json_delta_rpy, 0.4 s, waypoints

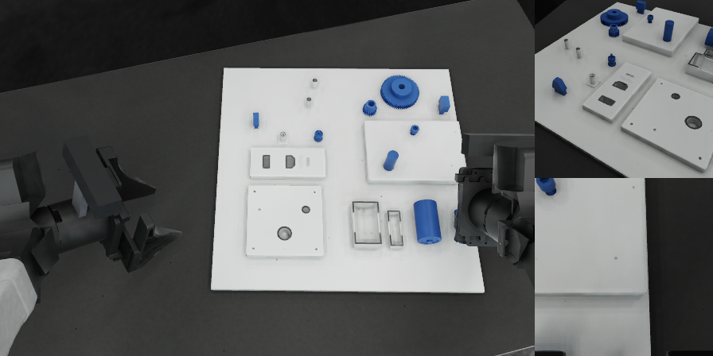R 365 -339 22, 56 -16 -81, -28 -96 -1, 14. L 471 76 89, 25 -88 -41, -96 -28 1, 73. Camera 169 6 763, 42 -11 -90, -27 -96 -1

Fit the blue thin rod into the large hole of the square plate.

{"right": {"position": {"x": 4.5, "y": -0.8, "z": 23.6}, "rotation": {"roll": -1.1, "pitch": -3.8, "yaw": 0.0}, "grip": 0.00}, "left": {"rotation": {"roll": 0.1, "pitch": -0.4, "yaw": 0.2}}}
